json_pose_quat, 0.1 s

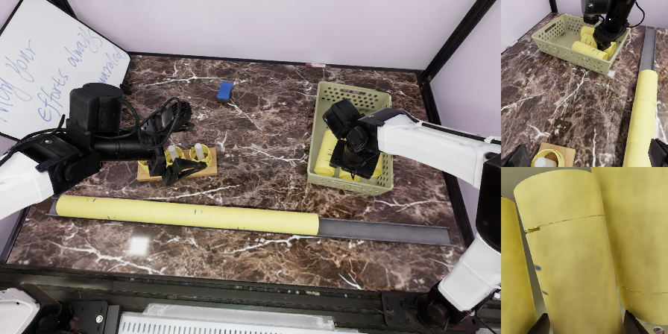R 348 -284 43, 21 -25 -95, -46 -88 13, 55. L 308 102 220, 26 -84 -47, -95 -30 1, 92. Camera 0 5 724, 45 -3 -89, -2 -100 2
{"right": {"position": [0.348, -0.284, 0.043], "rotation": [0.099, 0.961, -0.224, 0.131], "gripper": 0.055}, "left": {"position": [0.308, 0.102, 0.220], "rotation": [0.307, 0.694, -0.504, 0.412], "gripper": 0.092}}

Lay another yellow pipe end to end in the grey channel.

{"right": {"position": [0.347, -0.284, 0.042], "rotation": [0.091, 0.965, -0.212, 0.123]}, "left": {"position": [0.307, 0.102, 0.220]}}
